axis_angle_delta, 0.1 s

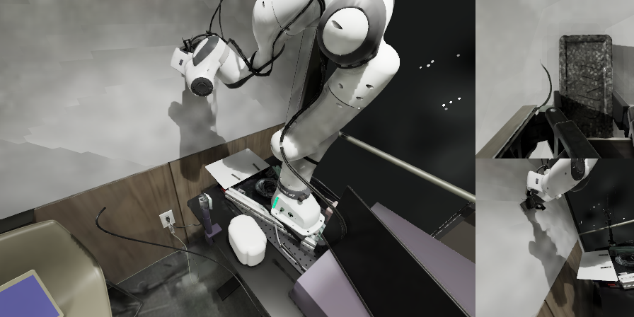R 572 102 582, 92 -36 14, 3 -30 -95, 50. Camera -309 501 732, 64 -47 -61, -59 -81 0

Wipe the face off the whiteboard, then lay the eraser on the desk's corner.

position: -3.0 1.6 -1.0; rotation: 0.90 0.08 -0.42 3.5; gripper: 1.0
